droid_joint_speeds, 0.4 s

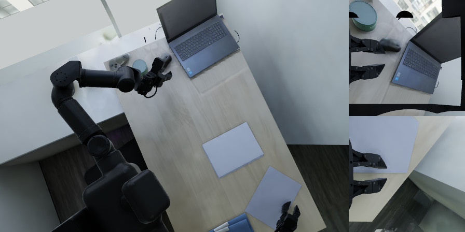R joints -59 -70 92 -59 -62 -4 17, 596 -573 37, 74 8 -66, 40 -85 34, 30. L joints 96 82 80 -128 121 15 54, 432 432 122, 52 22 -82, 39 -92 0, 31. Camera 254 87 1375, 6 9 -99, 83 -56 0

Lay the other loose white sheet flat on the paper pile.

[0.06, 0.08, 0.00, 0.13, -0.02, -0.08, 0.02, 0.71, 0.00, 0.00, 0.00, 0.00, 0.00, 0.00, 0.00, 0.71]
